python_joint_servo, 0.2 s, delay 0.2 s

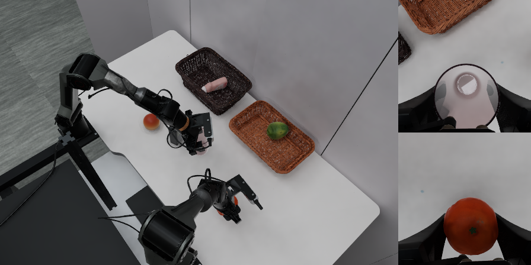R joints 17 76 -25 -22 28 41, 224 -272 80, 30 -4 -95, -9 -100 1, 67. L joints -54 112 -78 18 37 -32, 300 -49 121, 38 -23 -90, -57 -82 -3, 67. Camera -82 -496 1119, 34 40 -85, 76 -65 0
right.servo_j([0.292, 1.328, -0.439, -0.380, 0.488, 0.723])
right.gripper.move(0.067)
left.servo_j([-0.949, 1.957, -1.354, 0.308, 0.649, -0.565])
left.gripper.move(0.067)

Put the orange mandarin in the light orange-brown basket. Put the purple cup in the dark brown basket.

right.servo_j([0.289, 1.302, -0.449, -0.358, 0.498, 0.691])
right.gripper.move(0.027)
left.servo_j([-0.947, 1.940, -1.365, 0.292, 0.663, -0.549])
left.gripper.move(0.025)
